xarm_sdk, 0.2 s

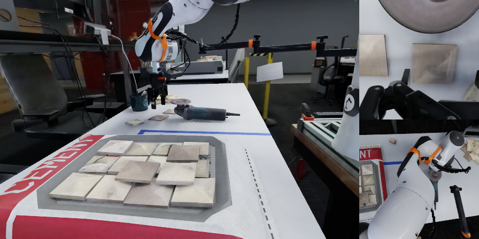R 632 -441 61, 4 1 -100, 21 98 2, 89. Camera 307 488 310, 22 -92 -31, -97 -22 -6
arm.set_servo_cartesian([631.7, -440.9, 60.5, 178.8, 1.9, 167.8])
arm.set_gripper_position(850)

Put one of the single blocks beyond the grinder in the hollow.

arm.set_servo_cartesian([637.7, -446.5, 13.3, 180.0, 2.5, 167.3])
